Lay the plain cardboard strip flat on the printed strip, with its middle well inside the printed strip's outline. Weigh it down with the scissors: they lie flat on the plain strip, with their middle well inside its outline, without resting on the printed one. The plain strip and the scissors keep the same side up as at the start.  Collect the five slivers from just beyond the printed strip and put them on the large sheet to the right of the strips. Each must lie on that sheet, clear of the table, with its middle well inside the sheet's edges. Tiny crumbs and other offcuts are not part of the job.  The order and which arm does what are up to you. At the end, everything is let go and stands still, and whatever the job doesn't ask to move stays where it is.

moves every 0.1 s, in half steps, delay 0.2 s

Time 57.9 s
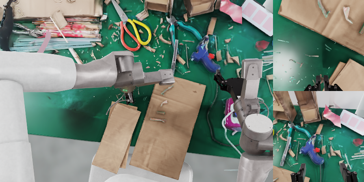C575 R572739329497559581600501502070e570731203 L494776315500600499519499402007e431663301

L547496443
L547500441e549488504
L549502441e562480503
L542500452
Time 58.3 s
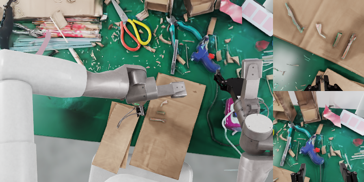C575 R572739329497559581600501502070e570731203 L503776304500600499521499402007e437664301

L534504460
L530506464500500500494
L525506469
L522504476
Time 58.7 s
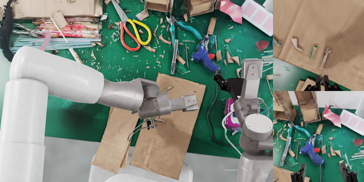C575 R572739329497559581600501502070e570731203 L510776296499600500520500402007e446663301

L517502483
L514504485
L512508488
L510510490
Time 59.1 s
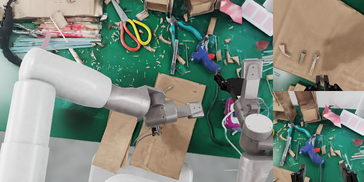C575 R572739329497559581600501502070e570731203 L514777292500600500520500402007e450665301

L510510490
L508510490
L505506491
L501502496500498500514
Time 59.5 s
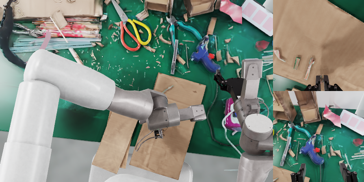C575 R572739329497559581600501502070e570731203 L515779290500600500520500402007e451666301

L502500500500498500509
L502502500500500500506
hold
hold
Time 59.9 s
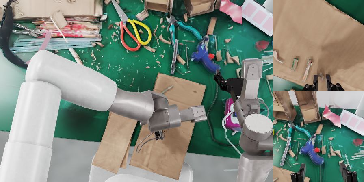C575 R572739329497559581600501502070e570731203 L516779290500600500521500402015e452666301

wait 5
L500488500
L500476500
L496462513505492495500
L492456526512482490500
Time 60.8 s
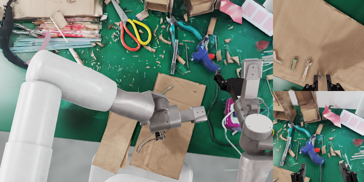C575 R572739329497559581600501502070e570731203 L516778289499600500521500402015e451665301

L488462539516476487500
L485470543516472487500e441504502
L477474557518470487500e435514499
L476480559516470485500
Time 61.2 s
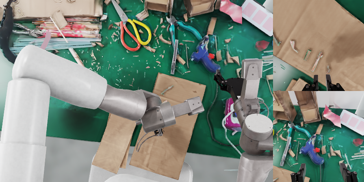C575 R572739329497559581600501502070e570731203 L513770297506599511537508407015e444662301

L484488535508482490500
L483492540509484492509
L481490556512478490509
L479492552511480492506
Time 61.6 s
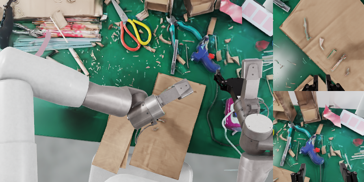C575 R572739329497559581600501502070e570731203 L509767308512597523554513417020e433664301

L478494550511482492500e460518493
L476494561512480490500e458522491
L473496557510478490500
L474496561510478490500
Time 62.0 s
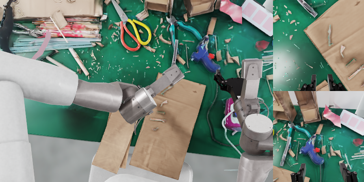C575 R572739329497559581600501502070e570731203 L505766318514594532564516425023e428665300

L475496567512478490500
L475498565513480492500
L475500563511480492500
L473500568512478490500e476526490
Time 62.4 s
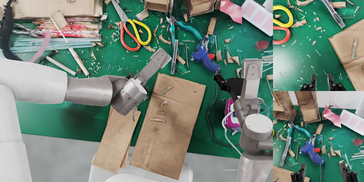C575 R572739329497559581600501502070e570731203 L501765331515589542575517436023e422668298

L471500568512478490500e476528488
L473504564510476490500
L474502570512476490500
L476502563510480490500
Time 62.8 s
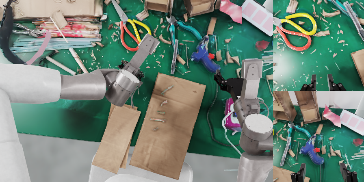C575 R572739329497559581600501502070e570731203 L495766346514584553586516452023e419672297

L474504561510480490500
L475506567514476489500
L477506557513478492500e501532494
L482508550511478492500e503536493
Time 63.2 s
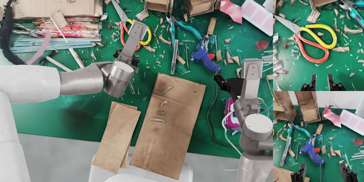C575 R572739329497559581600501502070e570731203 L491766358512578561593513465023e418675296

L482508550512478488500
L485508543510482490500
L488508535509482492500
L493506532511482492500
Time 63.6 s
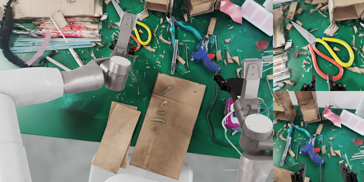C575 R572739329497559581600501502070e570731203 L487768368507572569597510480023e420681295

L492506526509484492500
L493506519507488495500
L497502515506492497500
L498504513505490495500
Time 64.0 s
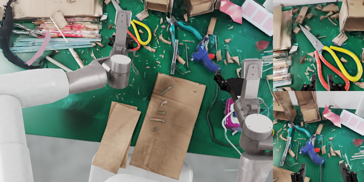C575 R572739329497559581600501502070e570731203 L486769374503567574599506491023e423685295

L498504514507488493500
L498506513507486495500
L498506513507486495500
L500504510505490495500
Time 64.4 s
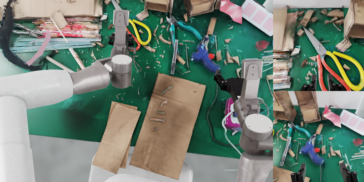C575 R572739329497559581600501502070e570731203 L486770377499563578600502500023e426687295

L497502507504494497500
Le499510494
hold
hold
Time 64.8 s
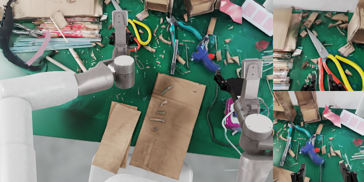C575 R572739329497559581600501502070e570731203 L486770378498561579600500503023e427689294

L496500501
L496500501
hold
hold
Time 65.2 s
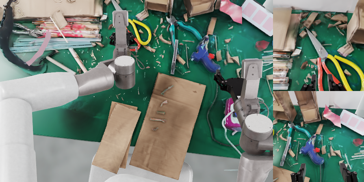C575 R572739329497559581600501502070e570731203 L486770378497561579600500503023e427690294

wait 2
L497516496498496500500
L495528495498492500500
L499526494500494500500
L502520498
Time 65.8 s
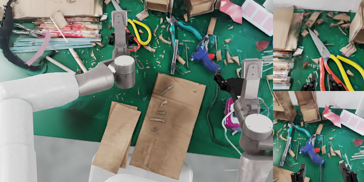C575 R572739329497559581600501502070e570731203 L484773377494562578600500507023e428692293

L502518500
L504518499
L504516497
L504514497
